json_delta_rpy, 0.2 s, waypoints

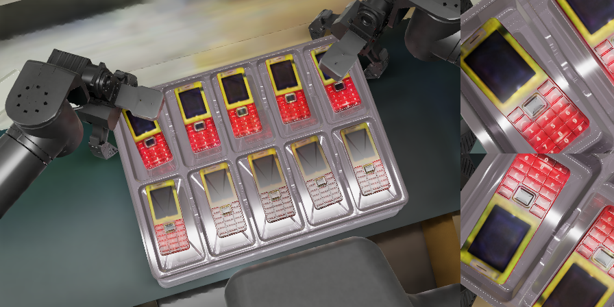R 453 -273 21, -2 3 -100, 81 58 0, 108. L 447 187 16, -2 -3 -100, -83 56 0, 108. Camera 157 47 1007, 17 -5 -98, -28 -96 0

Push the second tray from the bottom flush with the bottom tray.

{"right": {"position": {"x": 0.8, "y": -0.8, "z": 3.2}, "rotation": {"roll": 0.6, "pitch": -0.1, "yaw": 0.5}}, "left": {"position": {"x": 1.9, "y": 2.7, "z": 1.7}, "rotation": {"roll": 0.0, "pitch": 0.0, "yaw": 0.2}}}
